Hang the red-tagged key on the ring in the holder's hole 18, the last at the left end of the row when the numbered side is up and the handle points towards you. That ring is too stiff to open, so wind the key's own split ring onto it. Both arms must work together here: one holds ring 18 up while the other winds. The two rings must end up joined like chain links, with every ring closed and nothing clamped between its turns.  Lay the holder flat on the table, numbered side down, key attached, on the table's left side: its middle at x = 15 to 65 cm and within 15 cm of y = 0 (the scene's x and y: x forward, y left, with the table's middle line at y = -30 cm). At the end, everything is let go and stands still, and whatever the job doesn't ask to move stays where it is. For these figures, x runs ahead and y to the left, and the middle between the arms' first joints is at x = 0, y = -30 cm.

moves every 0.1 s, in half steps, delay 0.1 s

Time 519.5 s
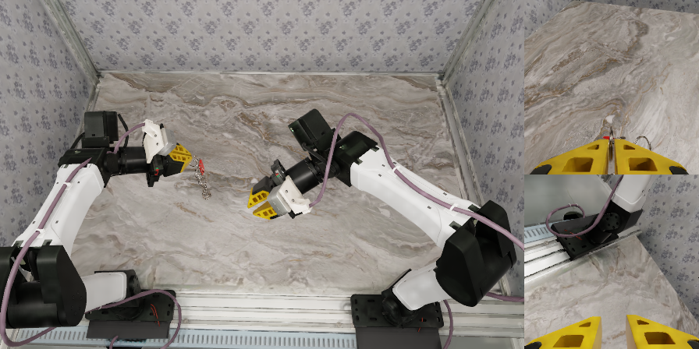C561 R491672323417540461444440558014 L458680361586539532533504406001

L446520607492444511500
L444516611492444511500
L442512610497448514500
L441508609500454516500
L442520589501466519500
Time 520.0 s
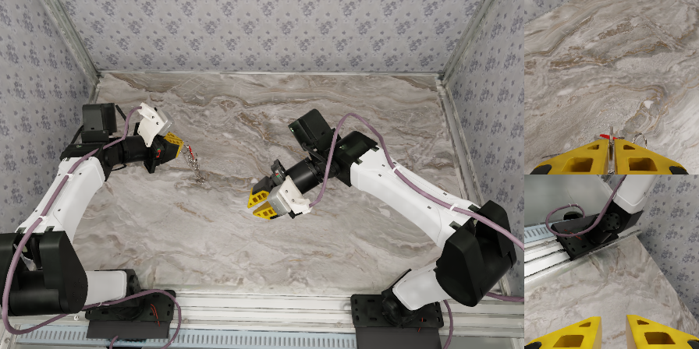C561 R491672323417540461444440558014 L450685375570552549561494421001

L443530571500478521500
L451534548504488518500
L458536532507492513500
L462536511508498511500
L464540499508500511500
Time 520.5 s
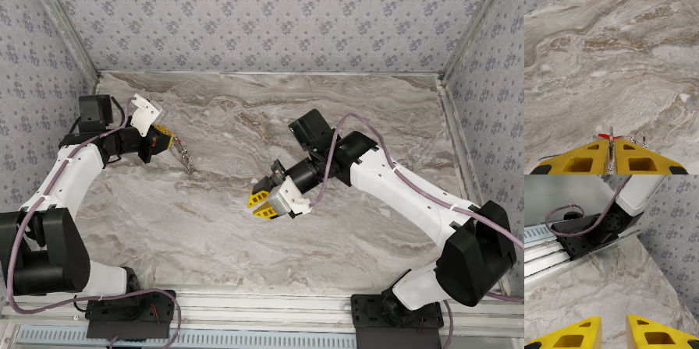C561 R491672323417540461444440558014 L443689381562557554568494427001

L460544485505502512500
L459542475502504513500
L453542461500504512500
L451538453502506513499
L451542444503508511499
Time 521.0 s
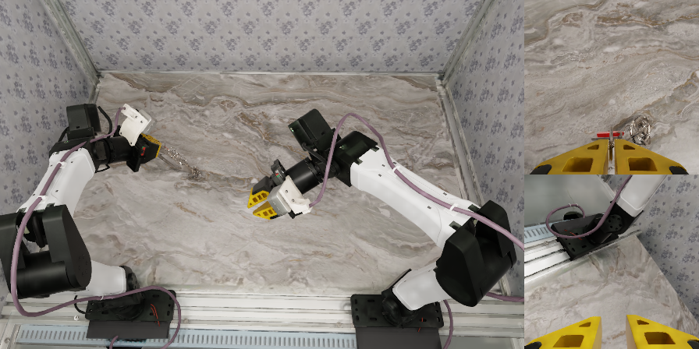C561 R491672323417540461444440558014 L433695378557562554571495430001

L455546444501510510500
L460556444500512509500
L462564445500514509500
L467572448500514509500
L469578452500512509499
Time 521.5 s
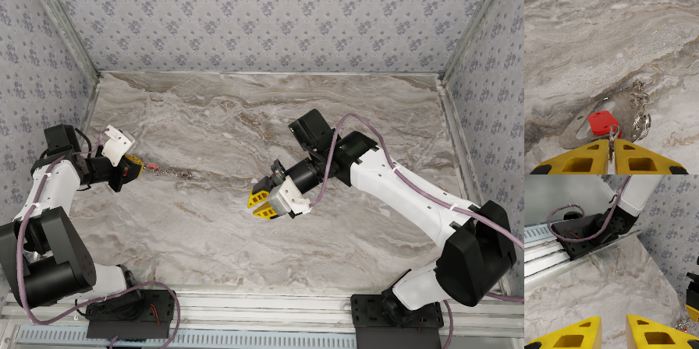C561 R491672323417540461444440558014 L422703368553566553572498431001

L479586459498512508499
L481586467496512507499
L488572475496510507499
L490582472492508507499
L490590467488506509499
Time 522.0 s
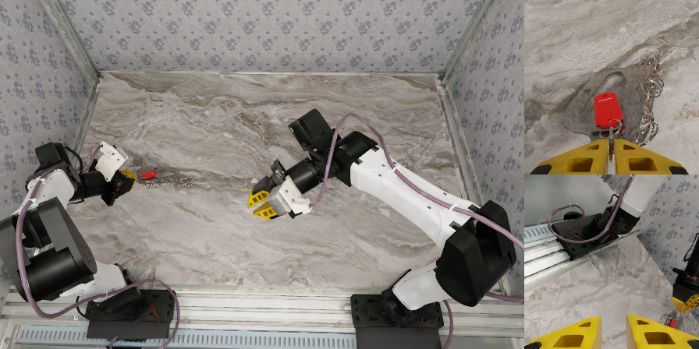C561 R491672323417540461444440558014 L417710364553565554570502429001

L491590466485504508499
L494588465484504509499
L496582466484504509499
L495580468484504509499
L497572469485502508499
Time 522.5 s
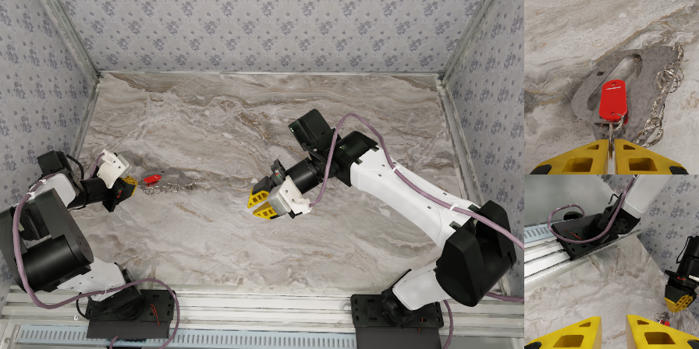C561 R491672323417540461444440558014 L416717363554565553569502428001

L496570470486502508499
L495566472488502509499
L493554480493502510499
L492548486495502509499
L492546489498504508499
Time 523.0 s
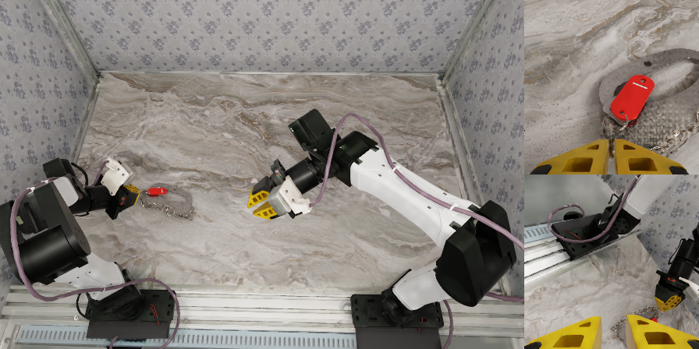C561 R491672323417540461444440558014 L416723360554568549569497428001

L494542490498504508499
L494538490498504508499
L496532491498502508499
L496532491499502506499
L497532489499502506499
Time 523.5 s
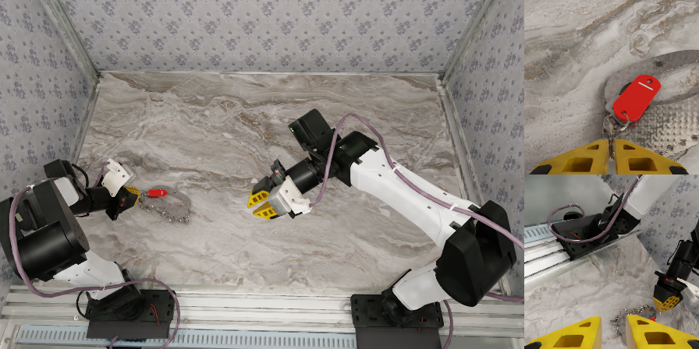C561 R491672323417540461444440558014 L416724360554569549569498428001

L497530489499502506499
L496526491499502506499
L496516495
L497512496
L498510495
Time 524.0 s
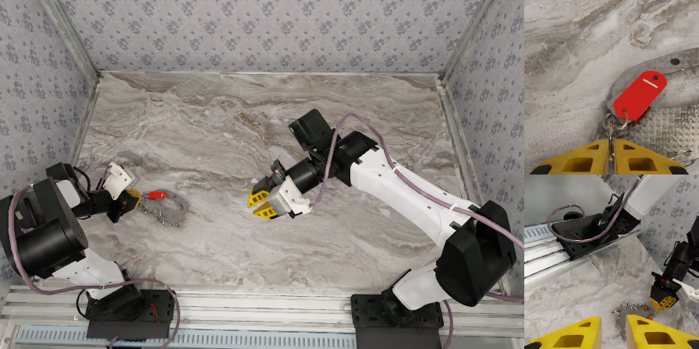C561 R491672323417540461444440558014 L416727360553569549568500427001

L499510493
L499508493
L499508493
L499510493
L499510493
L499508493
L499508493
L499510493
L498508495
L498508495
L499508493
L499510493
L499508493
L499508493
L499508493
L499508493
L499510493
L499510493
L499508493
L499508493
L499508493
L499510493
L499510493
L499508493
L499506493495498502518
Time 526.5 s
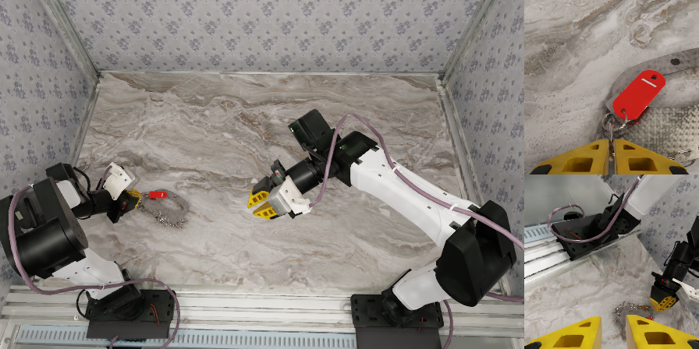C561 R491673323417540461444441558014 L416727360553569550568501426001

L498504492495498502518
L496492491496500500513
L492474493
L491460491
L490446490
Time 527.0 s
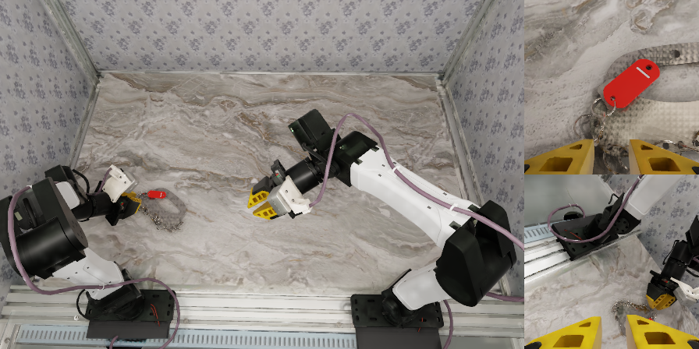C561 R491673323417540461444441558014 L414728358551571548568500427018

L489420494
L493400496
L498382495
L506376489501502494500
L509372484498502492500
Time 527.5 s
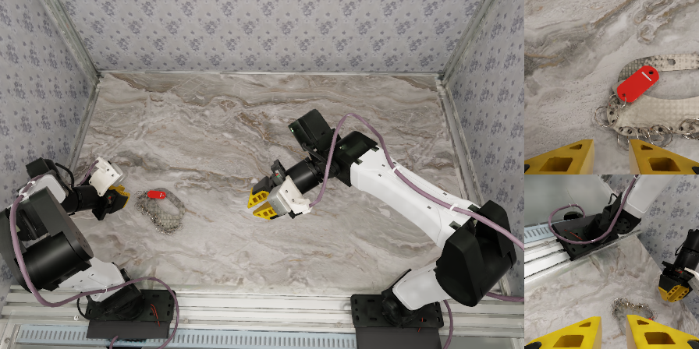C561 R491673323417540461444441558014 L409714358549572550568504427018

L512372482496502491500
L517404482497500489500
L520438479497500489500
L523464478495500488500
L519470485499500490500
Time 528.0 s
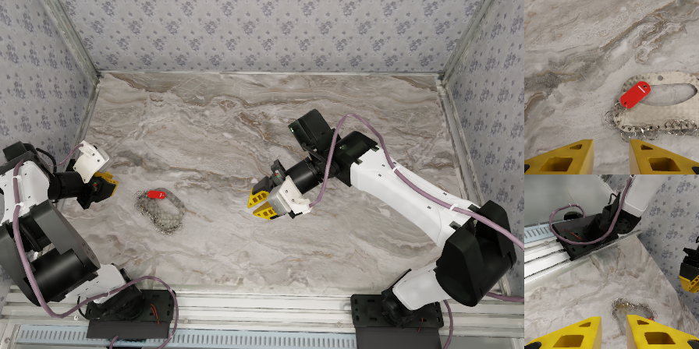C561 R491673323417540461444441558014 L409702357550572549568502427018

L515468492501500494500
L514468496503500495500
L512468500505500496500
L508476502505500496500
L508486502
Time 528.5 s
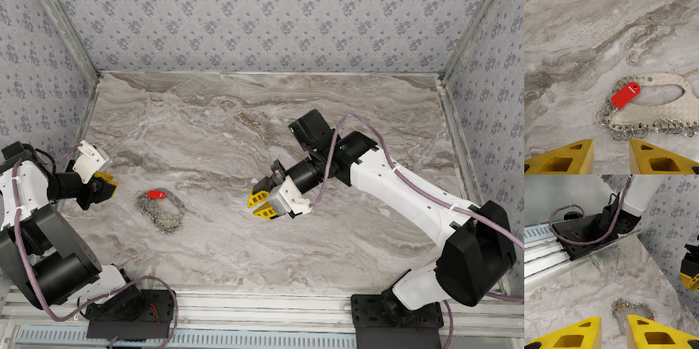C561 R491673323417540461444441558014 L410699355550572548568501427018

L505494503
L504496502
L503498504
hold
hold
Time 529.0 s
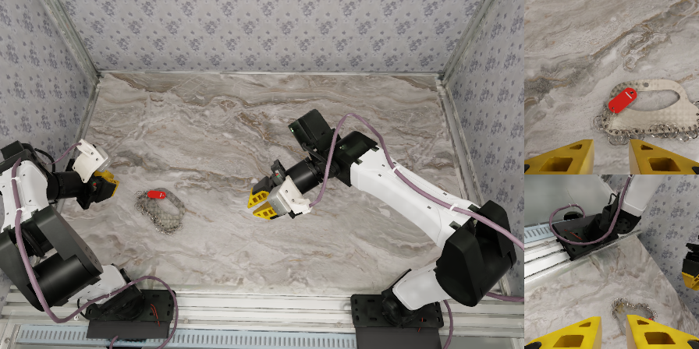C561 R491673323417540461444441558014 L411698355552570548568500427018

hold
hold
hold
hold
hold
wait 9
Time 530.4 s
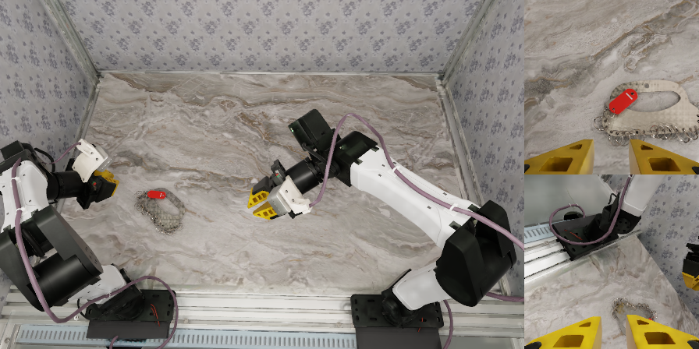C561 R491673323417540461444441558014 L411698356552570549568500427018

hold
hold
hold
hold
hold
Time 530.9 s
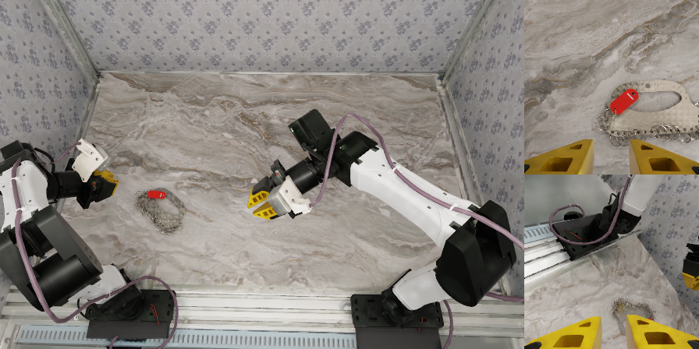C561 R491673323417540461444441558014 L411698356552570549568500427018

hold
hold
hold
hold
hold
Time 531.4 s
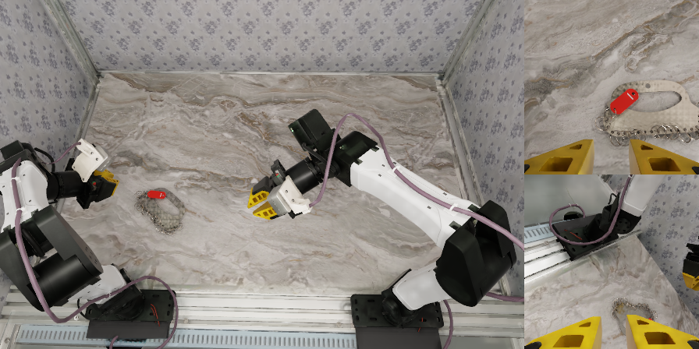C561 R491673323417540461444441558014 L411698356552570549568500427018

done
